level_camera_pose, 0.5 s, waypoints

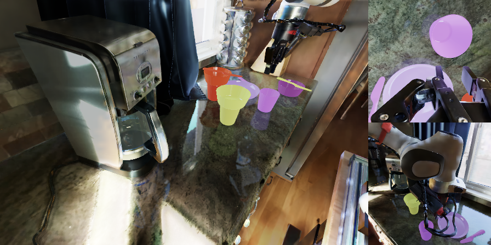R 348 267 697, -11 99 -8, -77 -13 -63, 33. Camera 428, 1 61 79, 100 -1 0
R587567424489599492423487437033

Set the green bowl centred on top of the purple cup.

R561560405483597484428476435033
